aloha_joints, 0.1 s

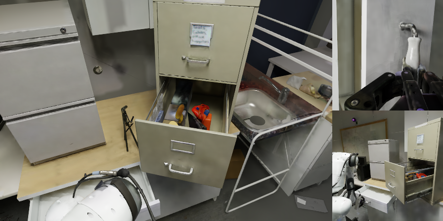R joints 18 21 24 -156 -124 116 71, 402 186 -90, 85 -15 -50, -52 -5 -85, 13. Camera -53 4 929, 75 -23 -63, -30 -95 -1
[0.320, 0.372, 0.416, -2.725, -2.165, 2.018, 1.237, 0.15]

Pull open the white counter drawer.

[0.337, 0.361, 0.426, -2.760, -2.156, 1.993, 1.283, 0.00]
